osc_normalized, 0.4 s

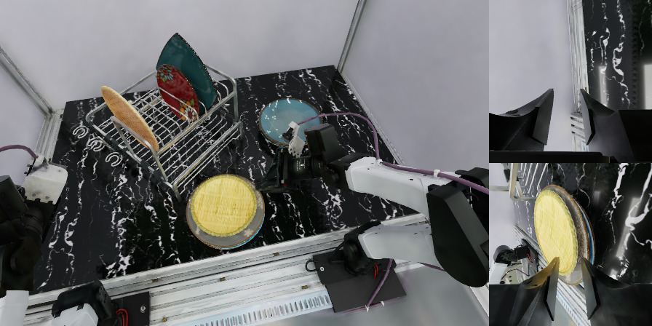R 220 -120 90, 38 74 -55, 7 -62 -78, 27. L 186 412 200, 72 43 -54, -7 -74 -67, 35. Camera -120 2 716, 56 -11 -82, -20 -98 0

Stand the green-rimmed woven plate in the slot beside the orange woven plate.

[-0.002, 0.050, -0.041, -0.001, -0.006, 0.001, 0.40, 0.000, 0.000, 0.000, 0.000, 0.000, 0.000, 0.18]
